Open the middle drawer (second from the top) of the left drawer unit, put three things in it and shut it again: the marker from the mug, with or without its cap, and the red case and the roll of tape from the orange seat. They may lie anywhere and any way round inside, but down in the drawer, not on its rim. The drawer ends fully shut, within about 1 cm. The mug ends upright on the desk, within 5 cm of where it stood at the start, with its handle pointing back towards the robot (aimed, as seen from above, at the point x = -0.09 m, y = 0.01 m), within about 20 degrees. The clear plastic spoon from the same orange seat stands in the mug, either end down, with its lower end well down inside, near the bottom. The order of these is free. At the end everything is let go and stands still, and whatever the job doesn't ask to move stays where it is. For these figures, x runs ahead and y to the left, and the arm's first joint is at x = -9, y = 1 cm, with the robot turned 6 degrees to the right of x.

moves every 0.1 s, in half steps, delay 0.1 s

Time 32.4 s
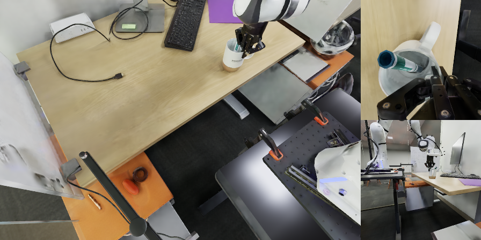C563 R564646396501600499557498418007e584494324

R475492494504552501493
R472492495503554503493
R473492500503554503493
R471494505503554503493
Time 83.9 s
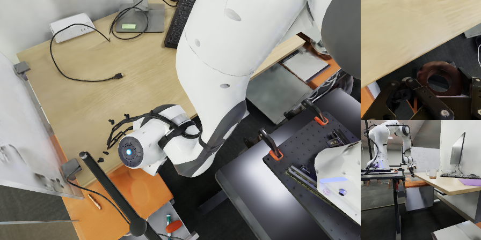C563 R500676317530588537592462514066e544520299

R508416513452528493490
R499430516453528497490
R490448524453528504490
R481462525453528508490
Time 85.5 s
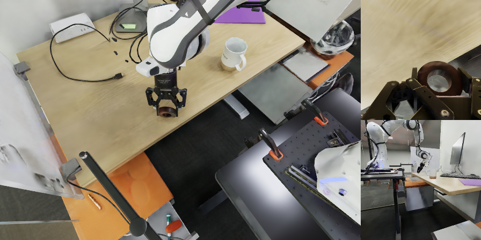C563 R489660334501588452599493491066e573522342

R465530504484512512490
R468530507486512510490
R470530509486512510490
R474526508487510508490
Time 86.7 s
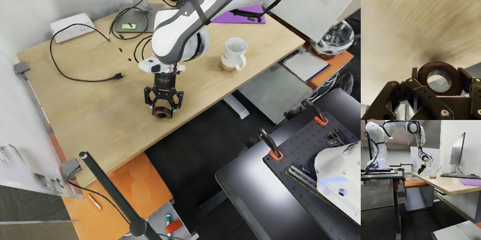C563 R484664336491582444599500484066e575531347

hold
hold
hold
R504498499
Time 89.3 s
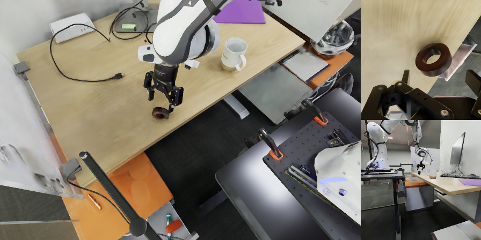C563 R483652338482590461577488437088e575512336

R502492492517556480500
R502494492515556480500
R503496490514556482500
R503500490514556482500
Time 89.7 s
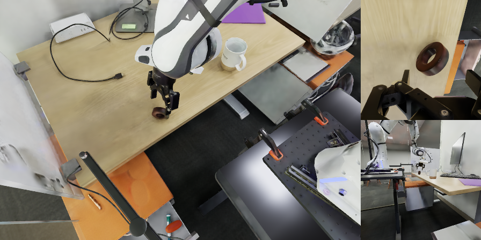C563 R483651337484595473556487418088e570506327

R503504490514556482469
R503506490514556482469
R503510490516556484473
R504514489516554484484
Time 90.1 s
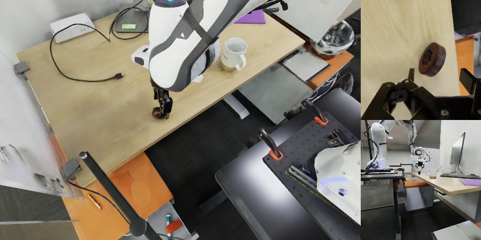C563 R483650337488598484531489406069e565503317

R506518489514554483494
R506520489514554482500
R507526492514552482500
R506530494514548483500
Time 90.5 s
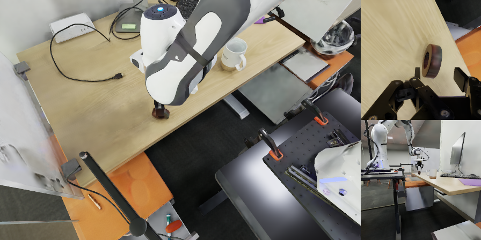C563 R483651337493600494503494400058e560502308

R506530496509538484500
R505530497506524487500
R504530501503512490500
R505530504502506492500
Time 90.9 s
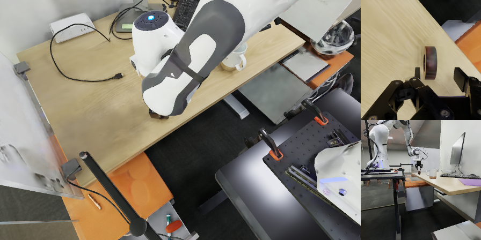C563 R483651335497600499485499401058e557502301

R505532504502502494500
R506532502502500494500
R504532499
R503530499
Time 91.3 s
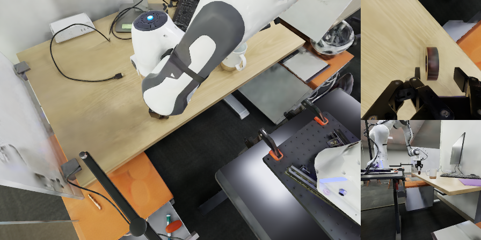C563 R484651336498600500484500401058e556502301

R499522497
R496512499
R494504498
R496496499
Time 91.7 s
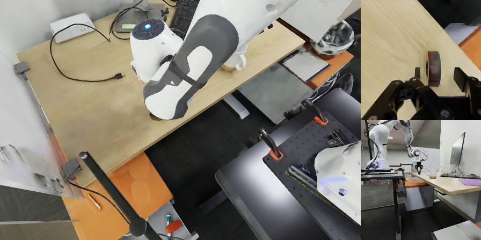C563 R484655336501600501484501401058e555505302

R500494500
R502494501
R504496499
R503496499
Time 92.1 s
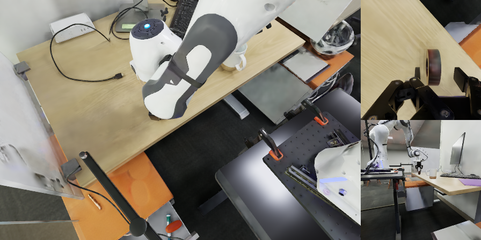C563 R483655336500600500484500401058e555505302

R503496497
R503496497
R503496497
R504496499
R504496499
R504496499500500500460
R504496499500500500460
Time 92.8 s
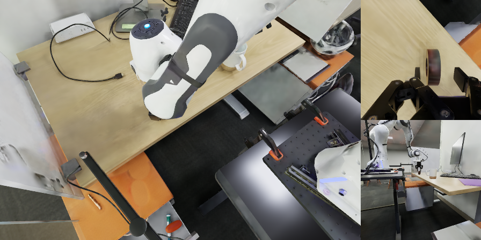C563 R483655336500600500484500401056e555505302

R504496499500500500460
R504496499500500500460
R503498499500500500467
R502500501500500500478
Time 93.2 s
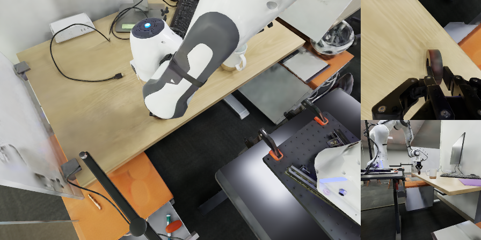C563 R484655336500600500484500401022e555504302

R500500500500500500481
R499500502500500500481
R502478473499492497481
R506456447495484496490
R511460420494476494490
R514470404494470494490
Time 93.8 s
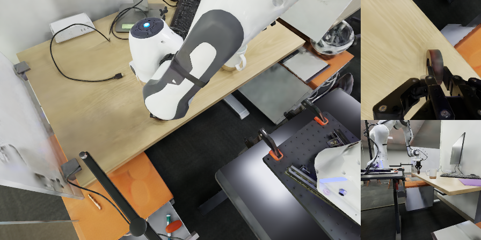C563 R484653332501600499487499401020e556503301

R519484397494468494490
R518496424496474494490
R516514430496474494490
R514526431496472494490
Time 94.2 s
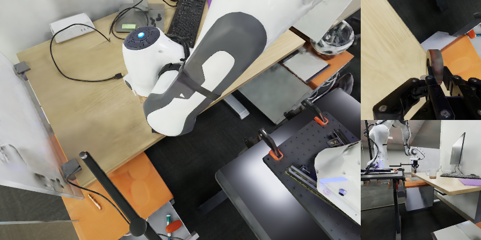C563 R486650318504600496500496400020e559499298

R512536422496468494490
R507532439495476496490
R503544440495476496490
R498558441496474499490
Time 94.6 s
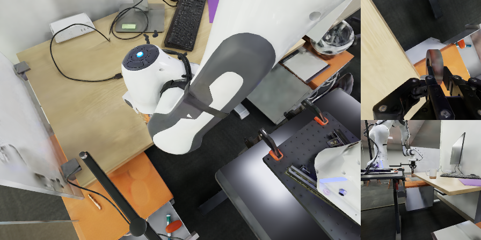C563 R489653307507600494512493401020e558499296

R498570434496470499490
R494564448496476501490
R490570446495476503490
R487576448495474503490
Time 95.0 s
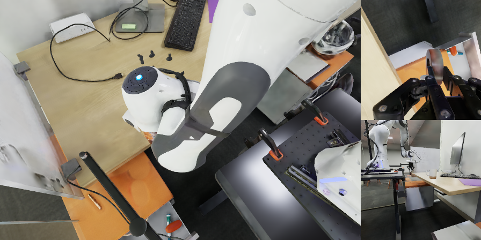C563 R491659298510599492524490403020e555502295

R485584443495472503490
R481572454495478503490
R480578452494476504490
R478582451494474504490
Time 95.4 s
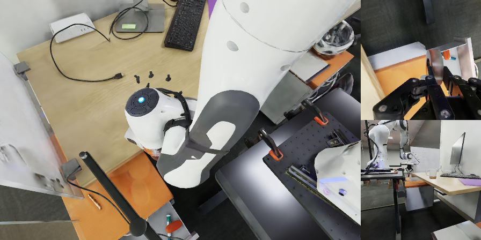C563 R492667290511599490534487407020e550507295

R480590445492472506490
R481578456494478504490
R479584453494478506490
R480588452494478506490
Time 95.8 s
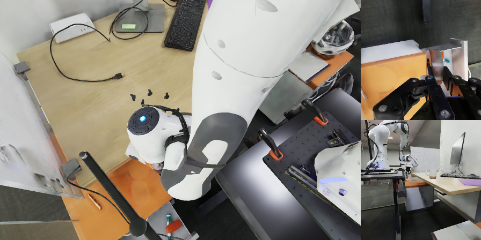C563 R492676283512599488545484412020e546514295

R480596443492474506490
R481582454494480506490
R481586454494478506490
R482592452493476508490
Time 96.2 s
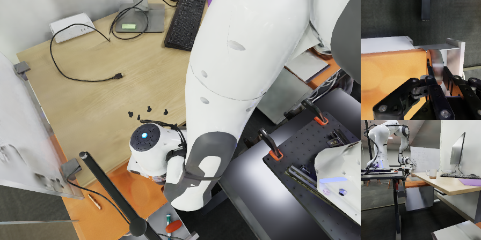C563 R492685275512598486554482418020e542522295

R482598446493474508490
R482586457494480506490
R483590455496480507490
R482594452495478509490
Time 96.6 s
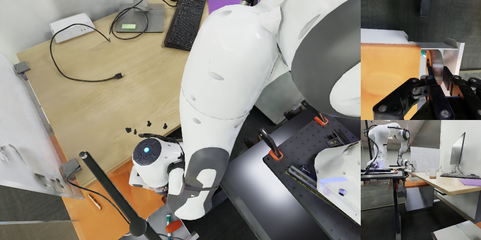C563 R492694269511598484563480425020e538531294

R482602446494474511490
R484588457495478509490
R485594455498478508490
R485598455499476508490
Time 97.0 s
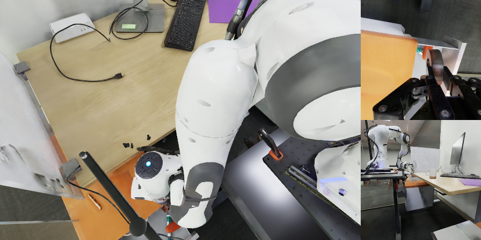C563 R491703262511598483571480432020e536540292

R483606448499474510490
R486592458499478510490
R489596456501476509490
R489600456503474509490
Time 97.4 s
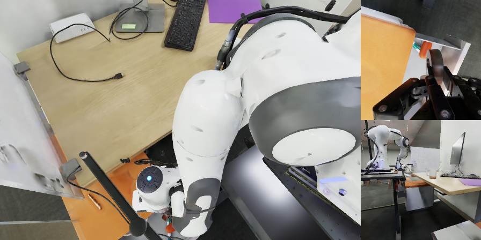C563 R491713255510598482578481441020e534550288

R488606454505470510490
R490592465505476510490
R495598465509474511490
R497602463513470513490
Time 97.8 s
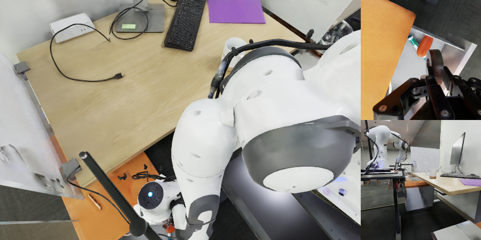C563 R491722248509598484585484450020e534560282

R501608458515466513490
R508614454517464514490
R514614456517464514490
R514608464517466514490
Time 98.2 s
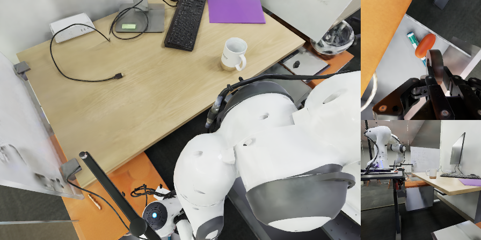C563 R492733241508599491592489463020e535569273

R507586479513476513490
R506576487511480512490
R504566493511484512490
R506560496509484511490
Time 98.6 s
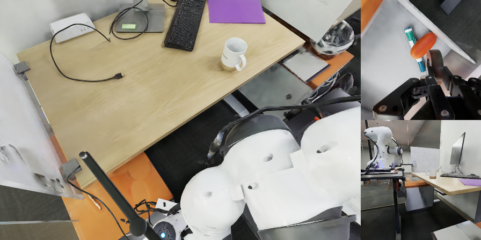C563 R495742236505600498597494475020e538578263

R508556494509486511490
R508552494507490511490
R508548496508492509490
R508544496506492508490
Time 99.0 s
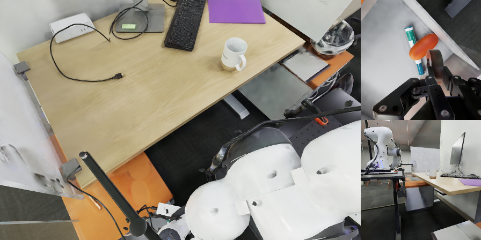C563 R497747235503600501598497482020e541582259

R508542496506492508490
R507542498506492508490
R507540498506494508490
R504534499504496508490
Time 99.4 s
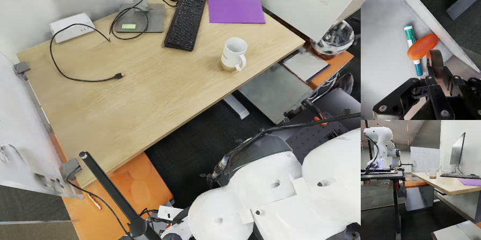C563 R498749234502600503599499485020e542585257

R502530501502498507490
R501526503502500507490
R501524504
R501524503
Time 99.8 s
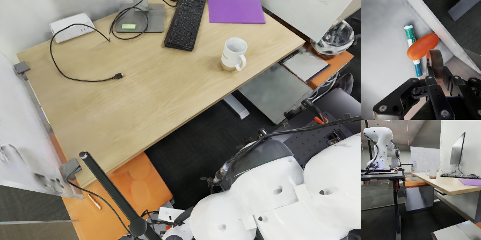C563 R498750234500600504599500486020e543586255

R504522501
R503518499
R500510500
R499504502
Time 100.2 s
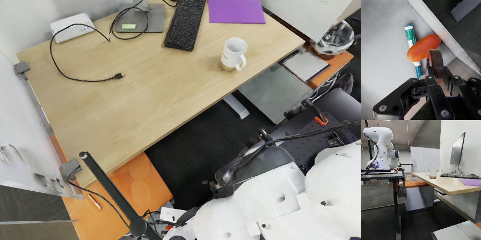C563 R498753234498600505599503486020e545589254

R503502503
R506502506
R509502505
R508502502
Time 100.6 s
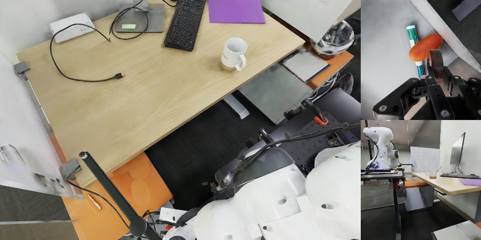C563 R497753234497600505599503487020e546590253

R504498501
R501496498
R499496497
R499496497
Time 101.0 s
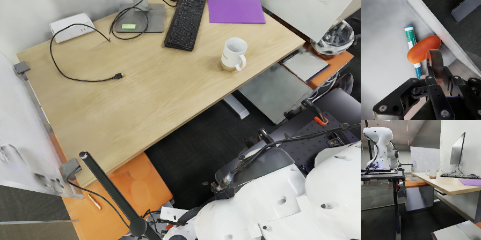C563 R498754234498600505599503487020e546590253

R499496497
R499496497e496496507
R501496498e496496507
R500496500e495496509
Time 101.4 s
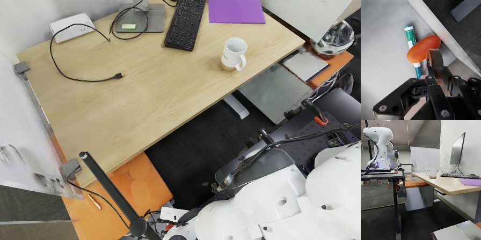C563 R498754234498600505599502487020e546590253

R500496500
R497496501
R497496501
R497496501
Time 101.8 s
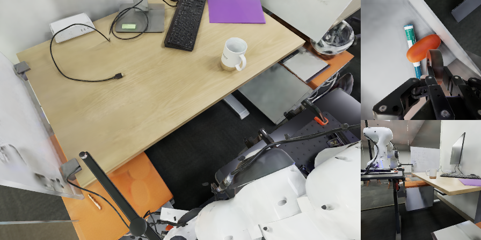C563 R498754234498600505599503488020e546590253

R497496501
hold
hold
hold
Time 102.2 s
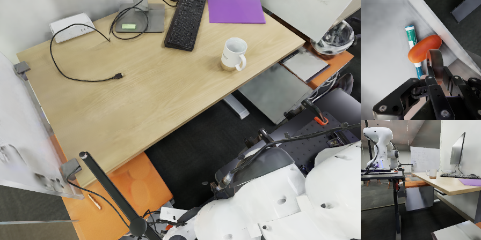C563 R498753234498600505599503487020e546590253

R505500497
R504500499
hold
hold
hold
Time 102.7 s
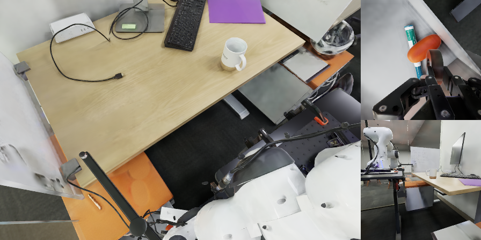C563 R498753234498600505599503487020e545589253

hold
R500500500500500500517
R500500500500498500517
R501500498500498500517
R501500498500498500509
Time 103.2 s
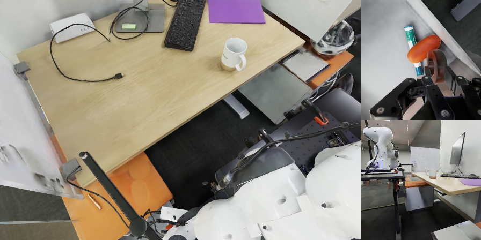C563 R498753234498600505599502486033e545589253

R501480498
R503460499501496498500
R503458497501494498500
R504462495501490498500
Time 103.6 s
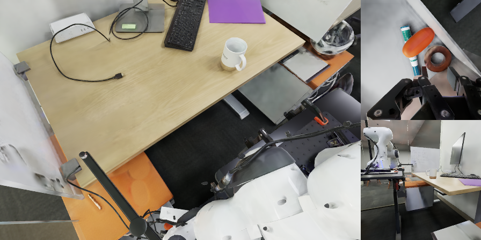C563 R498751234499600505599502487037e545587253

R508470494501488496500
R512480495501488496500
R514484496501486496500
R513486498501486496500
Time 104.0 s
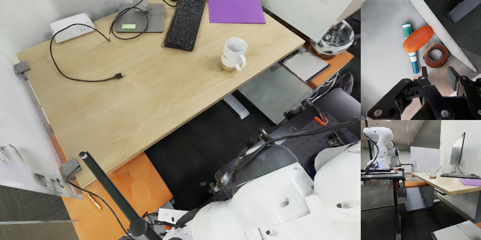C563 R499747233500600505600500491037e543582252

R511486497502486494500
R509486499502486494500
R507484498502484494500
R506484500501484496500
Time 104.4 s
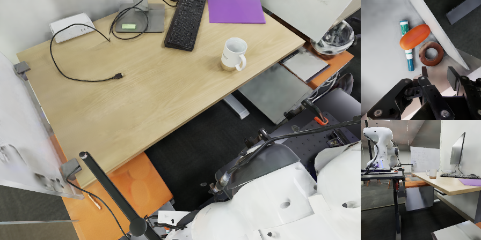C563 R500745232502600505600498497037e542579251

R508484501499486496500
R508486501499486496500
R510486501499486496500
R508486501499486496500
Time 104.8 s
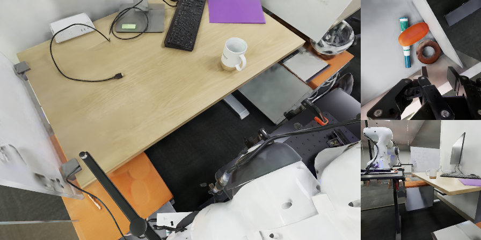C563 R502743231503600505600496504037e541577251

R510486501500484494493
R511486499500484494493
R511486497499482496491
R511484497497482495500
